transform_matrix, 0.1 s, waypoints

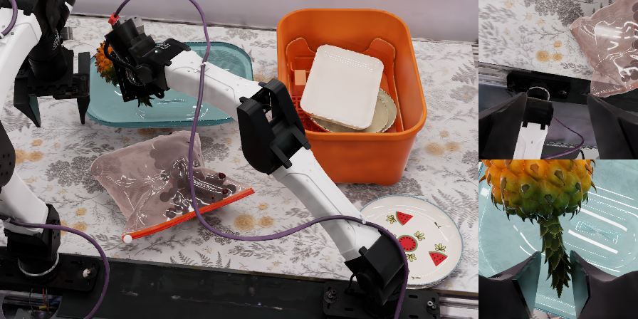R 401 204 107, 67 35 -65, 48 -88 1, 36. L 189 286 225, 19 4 -98, 22 -98 1, 71. Camera -694 -139 1145, 66 8 -74, 12 -99 0
right matrix: 0.566 0.476 0.673 0.401 0.318 -0.880 0.354 0.204 0.760 0.014 -0.649 0.107; gripper: 0.036
left matrix: 0.957 0.222 0.186 0.189 0.219 -0.975 0.035 0.286 0.189 0.007 -0.982 0.225; gripper: 0.071

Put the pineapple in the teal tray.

right matrix: 0.576 0.469 0.670 0.408 0.313 -0.883 0.349 0.208 0.755 0.008 -0.655 0.088; gripper: 0.000
left matrix: 0.956 0.230 0.182 0.188 0.225 -0.973 0.047 0.286 0.188 -0.004 -0.982 0.224; gripper: 0.069
